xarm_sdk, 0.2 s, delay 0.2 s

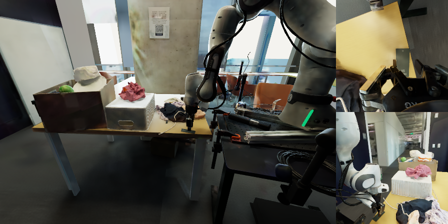R 496 -64 33, -3 1 -100, 8 100 1, 51. Camera 423 711 482, 26 -88 -40, -96 -28 0
arm.set_servo_cartesian([496.5, -63.7, 32.6, 179.6, -1.7, 175.3])
arm.set_gripper_position(491)

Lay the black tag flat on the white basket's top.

arm.set_servo_cartesian([505.1, -67.1, 8.4, 179.8, -0.5, 177.1])
arm.set_gripper_position(499)
